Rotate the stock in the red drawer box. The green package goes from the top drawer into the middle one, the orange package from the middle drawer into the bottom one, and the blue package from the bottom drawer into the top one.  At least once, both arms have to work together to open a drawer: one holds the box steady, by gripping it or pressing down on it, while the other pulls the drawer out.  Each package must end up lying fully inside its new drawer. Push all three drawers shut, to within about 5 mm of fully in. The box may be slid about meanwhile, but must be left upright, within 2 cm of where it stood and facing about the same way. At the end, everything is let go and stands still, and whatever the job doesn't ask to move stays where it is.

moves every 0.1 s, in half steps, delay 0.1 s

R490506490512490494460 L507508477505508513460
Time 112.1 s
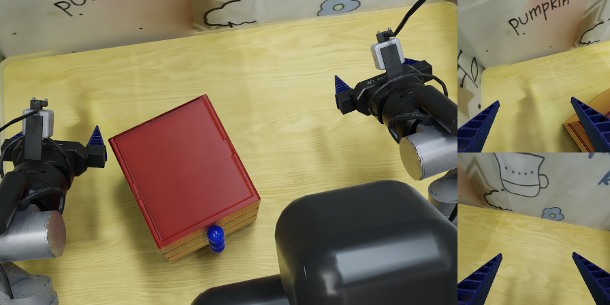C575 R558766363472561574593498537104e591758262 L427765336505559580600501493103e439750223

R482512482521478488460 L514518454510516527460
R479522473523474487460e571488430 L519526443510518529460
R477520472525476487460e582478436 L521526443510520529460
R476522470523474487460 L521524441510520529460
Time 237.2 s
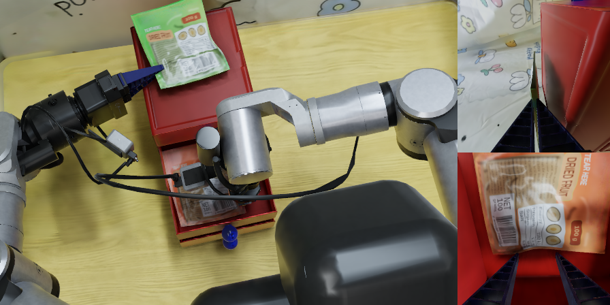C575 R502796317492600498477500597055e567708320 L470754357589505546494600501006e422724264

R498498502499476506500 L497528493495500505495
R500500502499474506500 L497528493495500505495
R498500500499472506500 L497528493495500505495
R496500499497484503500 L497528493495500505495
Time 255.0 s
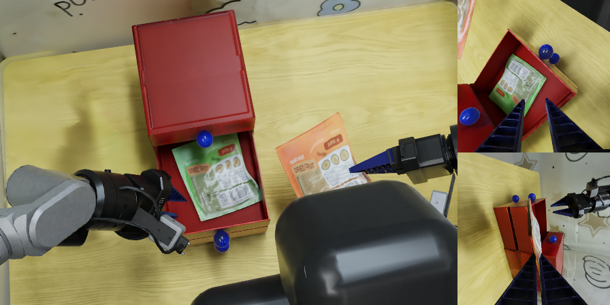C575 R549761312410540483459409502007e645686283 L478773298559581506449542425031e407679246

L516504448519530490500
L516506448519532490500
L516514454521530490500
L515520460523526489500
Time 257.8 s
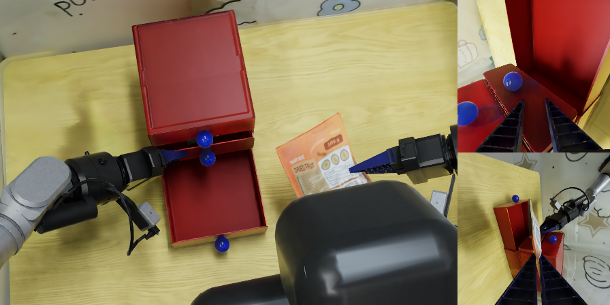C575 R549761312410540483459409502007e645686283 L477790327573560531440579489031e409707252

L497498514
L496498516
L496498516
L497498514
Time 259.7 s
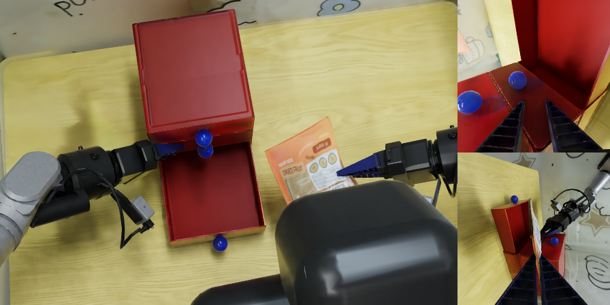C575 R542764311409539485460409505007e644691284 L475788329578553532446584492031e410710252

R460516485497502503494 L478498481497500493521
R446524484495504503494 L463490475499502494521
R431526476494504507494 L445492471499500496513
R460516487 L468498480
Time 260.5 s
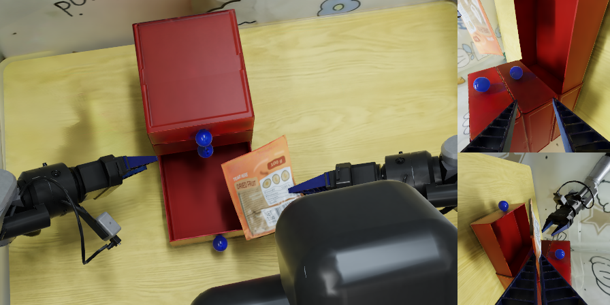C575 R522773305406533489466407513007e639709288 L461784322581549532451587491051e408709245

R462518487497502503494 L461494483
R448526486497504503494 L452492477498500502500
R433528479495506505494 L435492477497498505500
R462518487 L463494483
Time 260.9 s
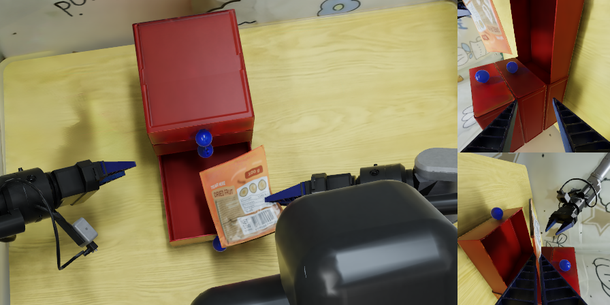C575 R514776302405530490469406516007e635718289 L453783319580551532450586489051e407707244

R461520491493504503494 L488500491
R448532496489508502494 L501502494
R446530492489508502494 L501502494
R460536512483512494494 L501502494
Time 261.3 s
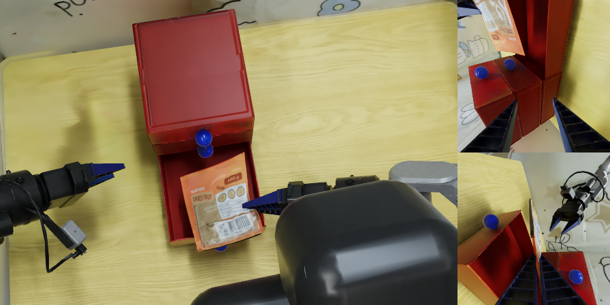C575 R503782301404528493472407522007e628728289 L448782318579552532448585488051e406705243

R466544525476516490494 L501502494
R473540531487512487494 L501502496
R481536529497508485494
R487532532505506485494
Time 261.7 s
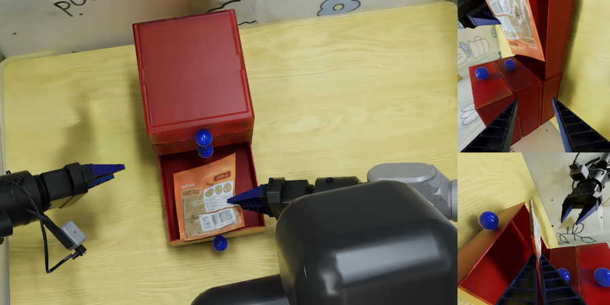C575 R497790305406534499467413536007e621733292 L448782318579552532448585488051e406705243

R488532528508504483494
R489524520496508481514
R488512510484512480509
R485504501480512479520
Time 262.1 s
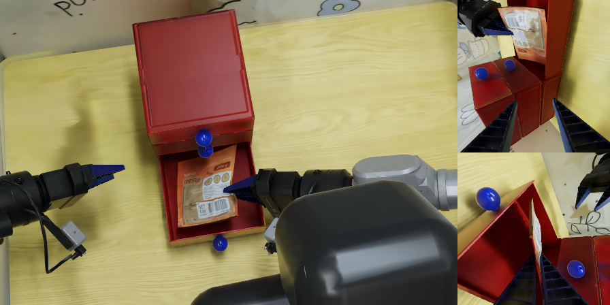C575 R495797311412547504458418539013e616731299 L448782318579552532449585488051e406705243

R485506501481512477514e455458562
R489506504482512480515e456464552
R491508504486512480508
R495510505486514480511
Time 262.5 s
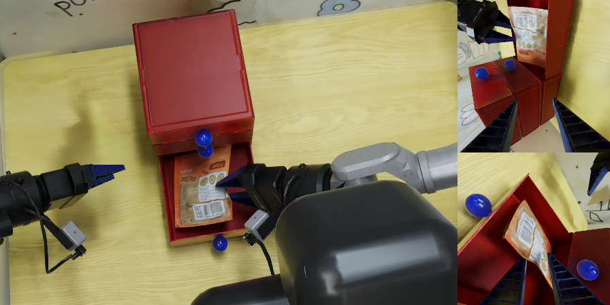C575 R493798312419559505452430554032e609724308 L448782318579552532449585488051e406705243

R493508505486514482507
R494510507486516482511
R494510507486516480508
R500516508486520478507
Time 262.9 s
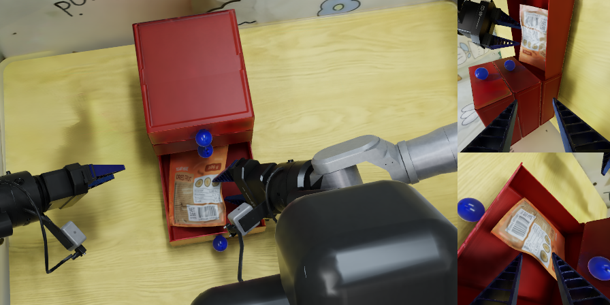C575 R493801313430572506451446568047e600721314 L448782318579552532449585488051e406705243

R506520510487524477500
R508522508487524475505
R508520512487524475500
R512514511490522479500
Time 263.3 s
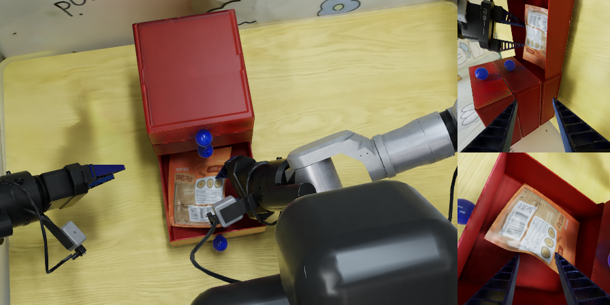C575 R495806314446584508456463582054e591719317 L448782318579552532449585488051e406705243

R514508509494516482500
R513506505495512485500
R505502505500508492500
R505502503499506494500
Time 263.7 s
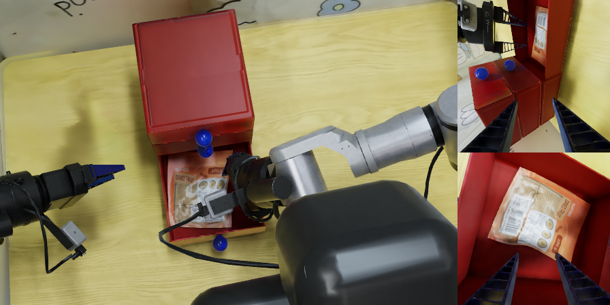C575 R498808316457590509461472588055e585718318 L448782318579552532449585488051e406705243

R509502504498506491500
R509502504498508491500
R509504506498508491500
R510504502498508491500
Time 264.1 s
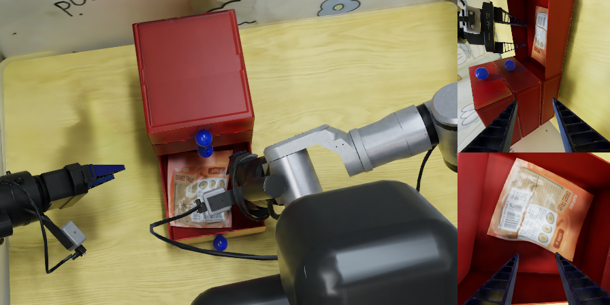C575 R500808316462592510464475590055e583718318 L448782318579552532449585488051e406705243

R505500505499504494500
hold
hold
hold
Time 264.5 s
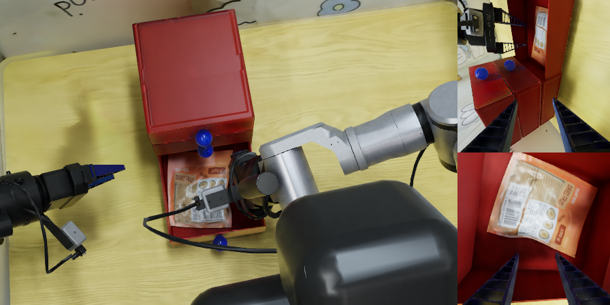C575 R501809317466594510466478591055e582717319 L448782318579552532449585488051e406705243

hold
R507470497497490503485
R517442496492478506485
R515436495499472514491
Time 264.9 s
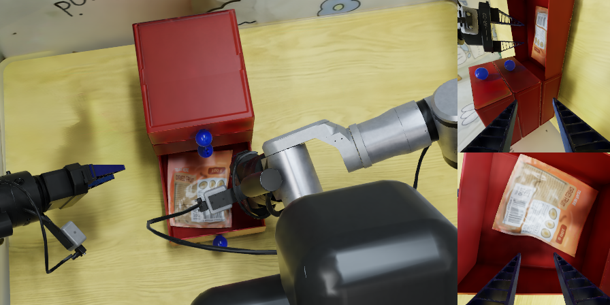C575 R502805316465593506461480590046e584715319 L448782318579552532449585488051e406705243

R509446488506470520500
R509456477508468520500
R513460478508468518500
R511472470509468516489
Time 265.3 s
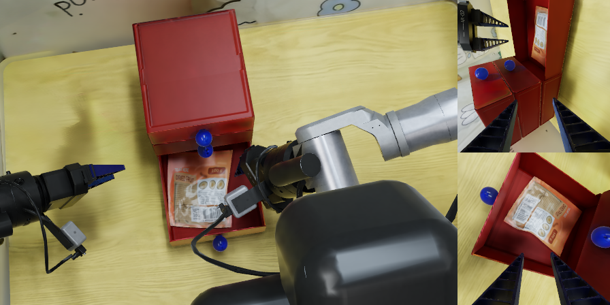C575 R504795314454589501447472580041e595708320 L448782318579552532449585488051e406705243

R510480463513468517489e549500484
R509494451513466513494e541516483
R508502444516468512500
R503504441515468514500
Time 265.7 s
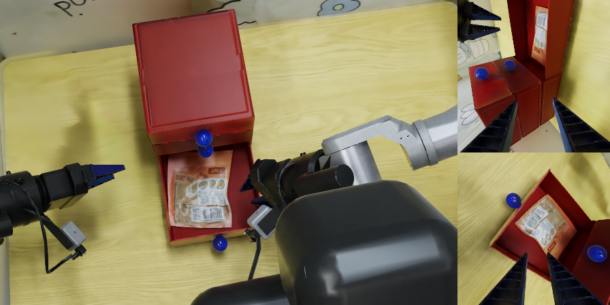C575 R506791307444582497433456560030e605708317 L448782318579552532449585488051e406705243

R508508438516468512500
R507508440516470512500
R506508438516470512500
R506516446518470512500
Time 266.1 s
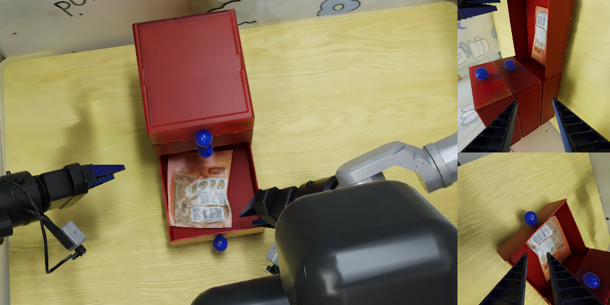C575 R506792296437577494426443536030e610713314 L448782318579552532449585488051e406705243

R505522452519472515500
R504534464521476515500
R504544474523480515500
R502554484525484518500
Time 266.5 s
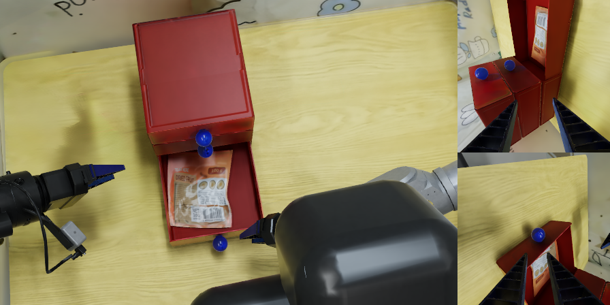C575 R506796288430571493429431511030e614720308 L448782318579552532449585488051e406705243

R498560489526486520500
R496552518519490515500
R495540542514494509500
R489518567511498507500
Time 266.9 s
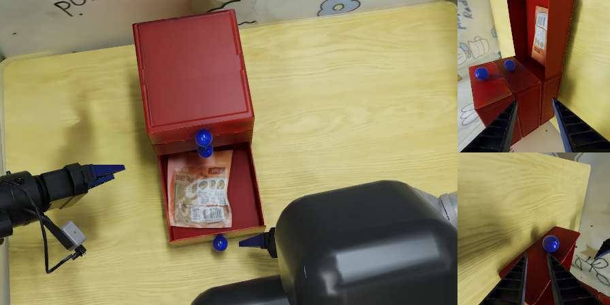C575 R505806289422563497438422492030e618729298 L448782318579552532449585488051e406705243

R491510570
R488500571502502500500
R488498571504504499500
R488500571
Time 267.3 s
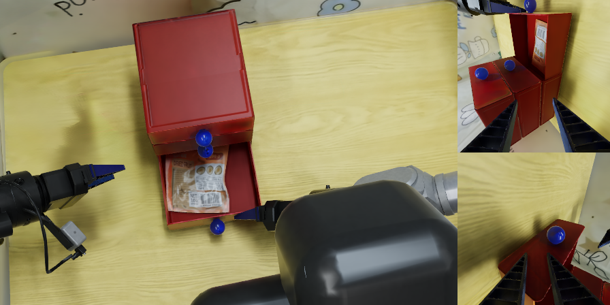C575 R503808302421561499439421490030e615728302 L448782318579552532449585488051e406705243

R487498575504502501500
R493500550
R493500550502502500500
R489500559502504500500
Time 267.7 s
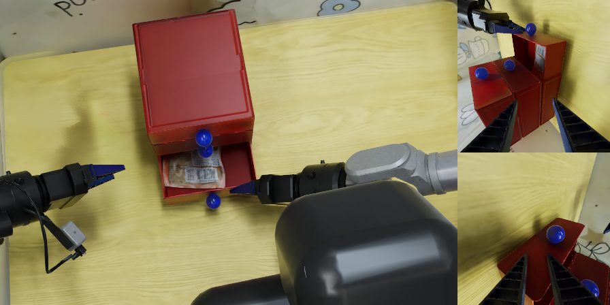C575 R500808314421561501439421490030e611725306 L448782318579552532449585488051e406705243

R491500570
R493500550
R495502540
R495502534502502500500
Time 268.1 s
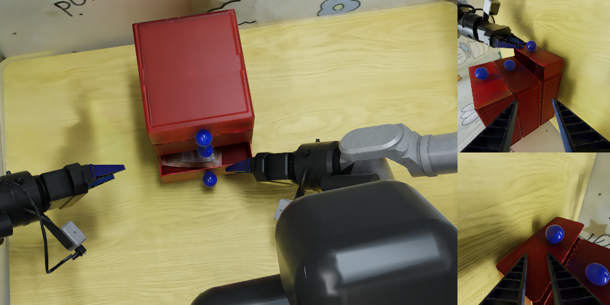C575 R498807325421561503439421490030e607724309 L448782318579552532449585488051e406705243

R497500532
R497500524
R498500520
R499502514
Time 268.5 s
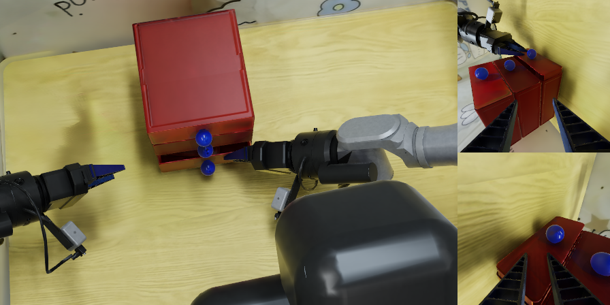C575 R498807331420560505439421489030e605723311 L448782318579552532449585488051e406705243

R499502512
R500502510
R499500512
R499500512
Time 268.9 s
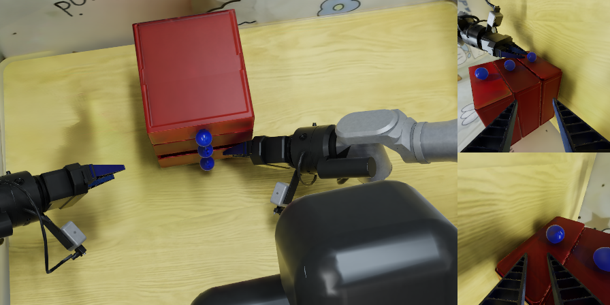C575 R497807333420560504439421489030e604723311 L448782318579552532449585488051e406705243

R499500512
R499502506
hold
hold
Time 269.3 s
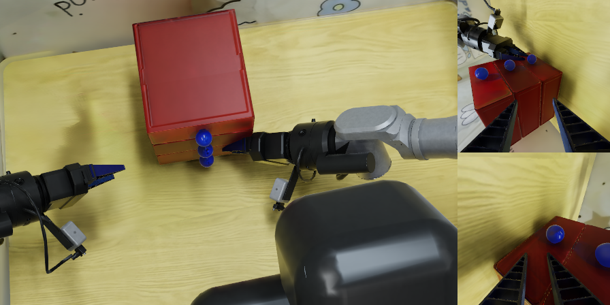C575 R497807335420560504439421489030e603722312 L448782318579552532449585488051e406705243

hold
hold
R524490485498502508469 L500510520507490497460
R548480470498502516469 L497520542515480495460
R543488471497502512483 L497518532513484497462
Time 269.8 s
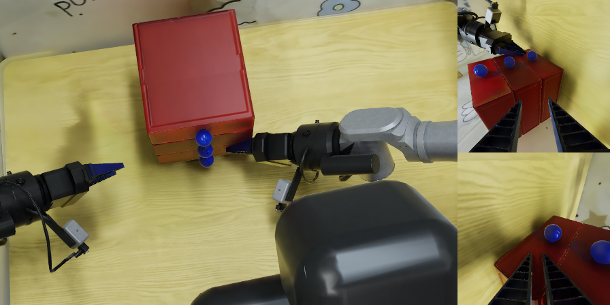C575 R500806333418558505442419490009e607723310 L448783320578550537450586489029e407707242

R542484485500504510500 L496514528509486498481
R554472498504506511500 L496512538511484498500
R573476502502508509500 L497516540513484499500
R546480498501504506500 L496510528508488500500
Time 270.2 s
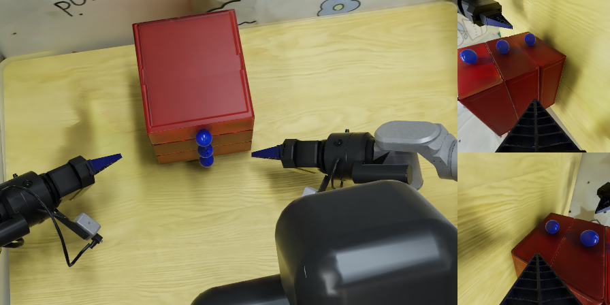C575 R511802331415551508448415491000e619725300 L448787327574545549453588491000e408713241

R541480509503508505500 L497512530506486499500
R547470521506512508500 L497512542510482500500
R561468528506514510500 L500516547510480500500
R531472544506516508500 L511514543508484502500
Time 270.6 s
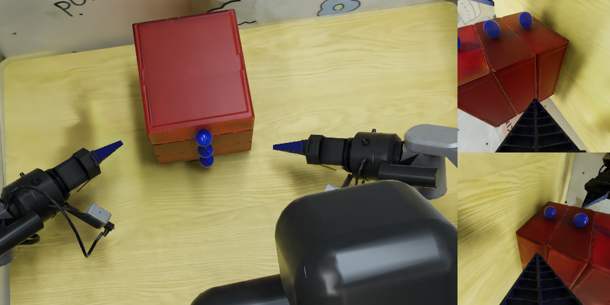C575 R521797334413547515452413491000e627725293 L448789335568542560453588492000e411718241

R504476562509520504500e500524473 L525510536506490501500
R489474569511522505500e490532479 L533508534506492499500
R496484546508514502500 L521506523504494499500e515528497
R476492536506510501500 L510502508
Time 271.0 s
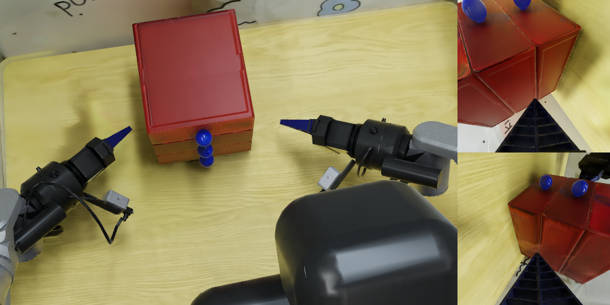C575 R522792346414543529453412492000e628728288 L452792342563539567454588492000e413724241

R461494538506510501500 L497498503
R453490535506510501500
R479496522504506499500
R477498501 L514498503
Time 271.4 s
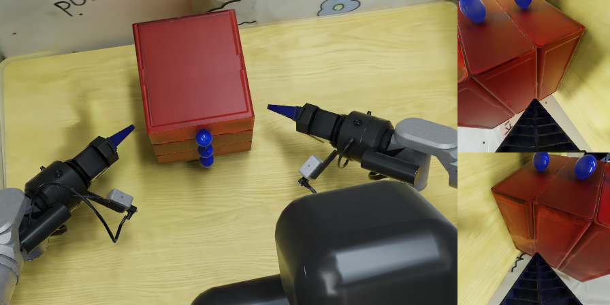C575 R516791353417541537453412493000e623732290 L452792343563539567454588492000e414726241

R474500496 L525498506
R469498493 L532500505
R475498492 L526502502e508512494
R483500494 L518500502e506512493
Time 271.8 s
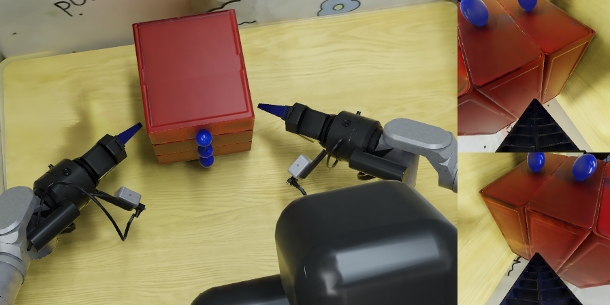C575 R511791353417541537453412493000e621734291 L457792344563539567454588492000e415726241

R485500495 L511496505
R486500497 L511498505
R489500495 L512500501
R491500496 L512500501
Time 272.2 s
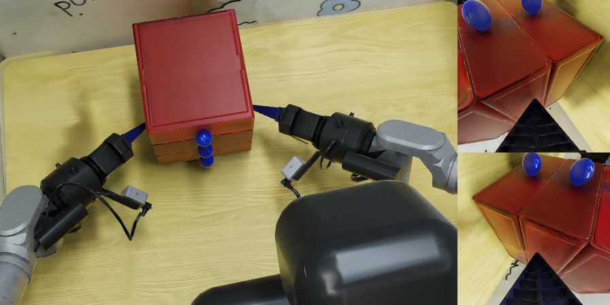C575 R509791352417541537453412493000e619735292 L459792345562539568454588492000e415728240

R489500495 L516498502
R487498495 L518498500
R487498495 L517498498
R489496493 L517496498
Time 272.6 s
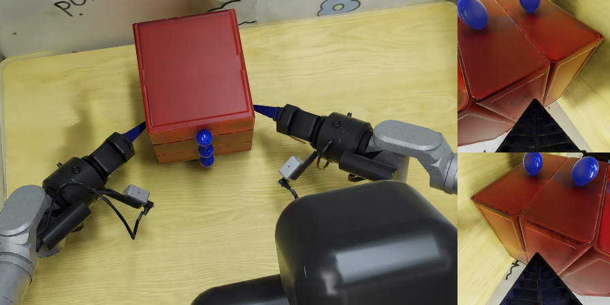C575 R508792353418542538452413493000e618735292 L459792345561540569453588491000e415728240

R490496492 L517496498
R488494491 L517496498
R488494491 L517496498
R490494492 L517496498
R490494490 L517496498
R488494489 L517496498
R485494486 L522496493
R480494481499494504500 L527496490
R479494475499492504500 L527496479500502498500
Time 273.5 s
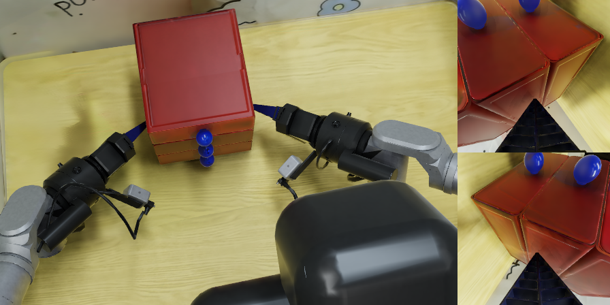C575 R508792353418542539452413493000e618735292 L459793345561540569453588491000e415728240

R481494467499492504500 L525494471500502498500
R481494459499490504500 L525494463501500496500
R480494452499488504500 L525494461
R479492448499488504500 L526494457501500496500
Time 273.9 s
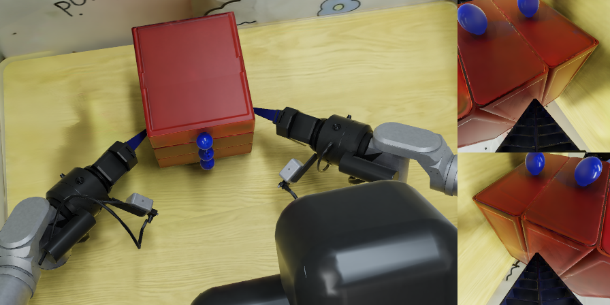C575 R508792351417542537451413492000e619735291 L460793340558541571452587489000e415727234

R480492444499488504500 L525492454501498496500
R478492442499486504500 L524492448499496496500
R479490440499486504500 L526490448501498496500
R479490438499486506500 L526490446501498494500e517510434
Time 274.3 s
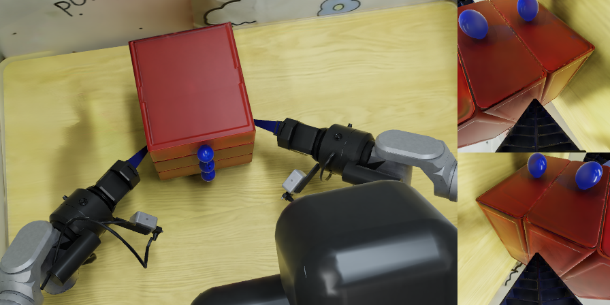C575 R508793344416543534451413489000e621734290 L460793332554541573452587486000e415727224

R479490438497484505500 L524490446501496494500e524512431
R479490438497484505500 L525488444503496495500
R478488436499484506500 L525488444503496497500
R478488434499486506500 L525490444501496496500
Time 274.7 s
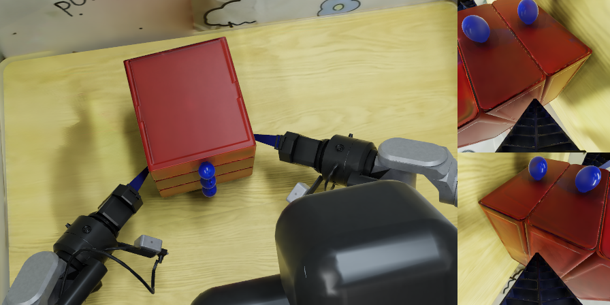C575 R508793337414543528452413487000e623734289 L460793321550541576453587484000e419728212

R480488434499486506500 L525488444501496496500
R480488434499484506500 L524488446503496495500e540502433
R480488434497484505500 L524488448503496495500e545504434
R480488436497486503500 L524488450503496495500
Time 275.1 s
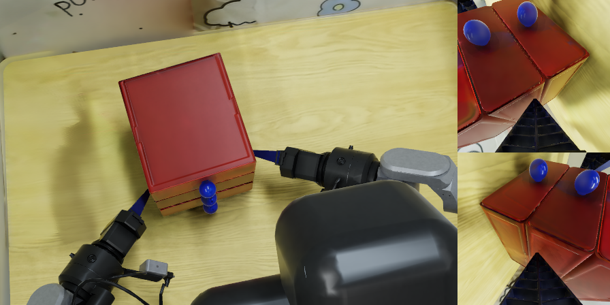C575 R507793329413543523453413484000e624733287 L461794311545541579454587481000e424727199

R479488438499486504500 L525488452501496496500
R478488442499486506500 L525488454501498496500
R480486442497486505500 L525486461503498497500e547498453
R482486453497490505500 L524486477e540504466
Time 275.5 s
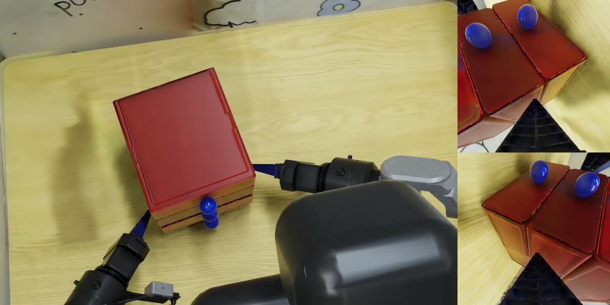C575 R506793323412543519453414481000e625733287 L461794302541542581456587478000e431725190

R481486457499490506500 L523486481503500495500
R481486457499490506500 L523486481503502495500
R481486457497490505500 L523486481
R481486459497492505500 L522486484503502497500
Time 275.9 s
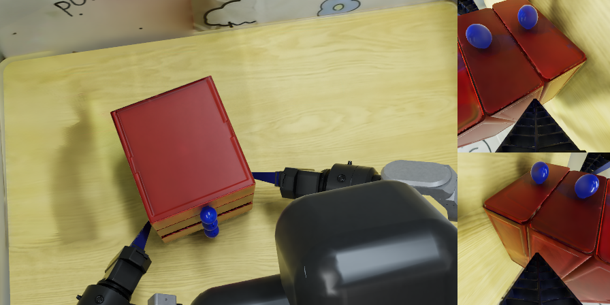C575 R506793318411544516454414480000e626732286 L462794296539542582456587477000e438725184

R482486463497492505500 L523488487e531504482
R481486465498492508500 L523488489505502497500e533506483
R482486463498492508500 L523488491503502495500
R481486465497492505500 L523488491503504495500
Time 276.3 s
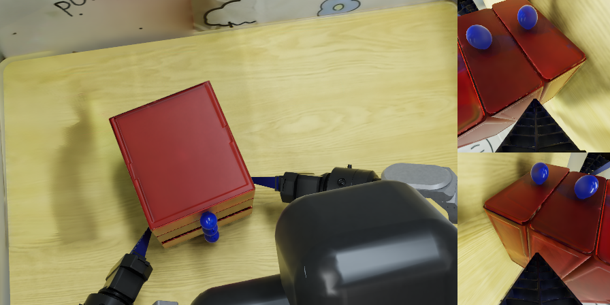C575 R506793316411543514454414479000e626732286 L462794294537541583456587476000e443725180

R481486465497492505500 L523488489503504497500
R481486467497492505500 L522488493503504497500
R482486469497492505500 L523488499503504495500e515506495
R484486472497494505500 L522488503503506497500e513506499
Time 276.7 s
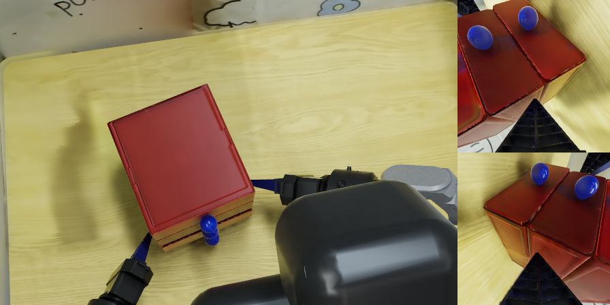C575 R506794315411544514454414479000e626732286 L462794292536542583457587475000e444724179

R484486472496494507500 L522488503503506497500
R484486472496494507500 L522488503503506497500
R481486473497494505500 L522488503503504495500
R481486473499494506500 L522488503503504495500
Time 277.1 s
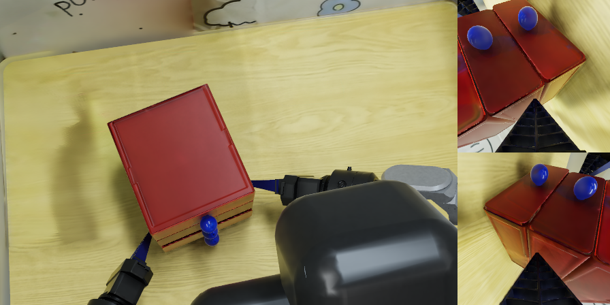C575 R506793315411544513455414479000e626732286 L462794292536542583457587475000e446725179

R483486474499494506500 L522488503503506497500
R483486474497494505500 L522488501503506497500
R483486474497494505500 L522488503503506497500
R483486474497494505500 L522488503503506497500
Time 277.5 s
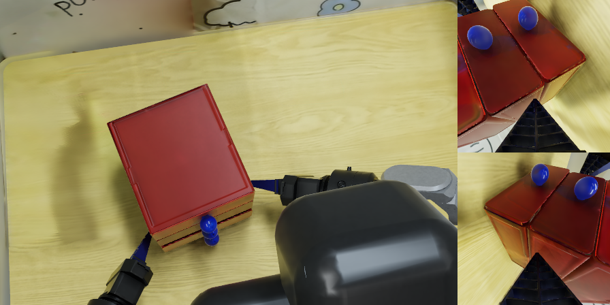C575 R506794315411544513454414478000e626732286 L462794292536542583457587475000e446725178

R483486474497494505500 L522488503503506495500
R482486469497494505500 L527488498503504495500
R481486465497492505500 L532488493503502497500
R484486460496488507500 L536488486503500497500
R489486457496488507500 L539488482503500495500
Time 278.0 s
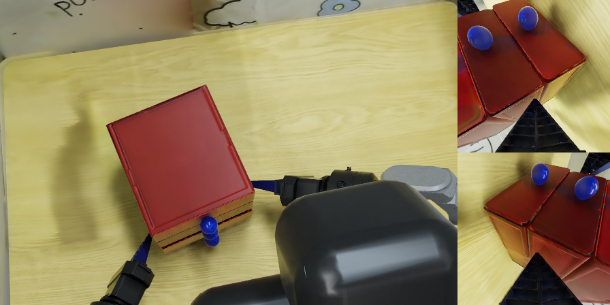C575 R506794315411544513454414478000e626732286 L462794291535542584457587475000e447725178

R488486460497490505500 L536488487503502495500
R486486462497490505500 L535486489503504495500e533502489
R486486462497490505500 L535486491505504495500e537502490
R486486460496490507500 L533486491505502495500
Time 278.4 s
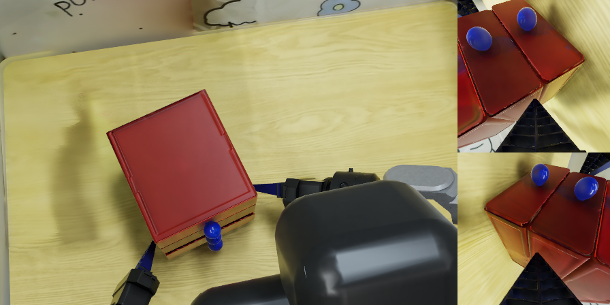C575 R507794313411544510455414477000e627731287 L464794288532542585458586473000e453724175

R486486460496488507500 L532486493503504495500
R486484464497490505500 L530486496503504495500
R485484466497490505500 L531486497505504495500e524502495
R486486464497492505500 L532486495505504495500
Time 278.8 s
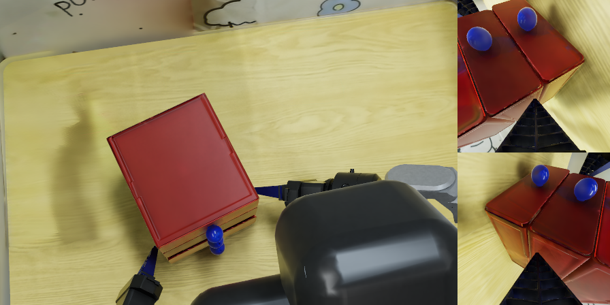C575 R507794311411544508456414476000e627730287 L465794285530542586458587472000e458724173

R486486464496492507500 L531486497503506495500
R485484466496492507500 L529486500503506497500
R483484467496492507500 L526486504503506497500e513504499
R482484469497492505500 L525486506505506495500e512504501
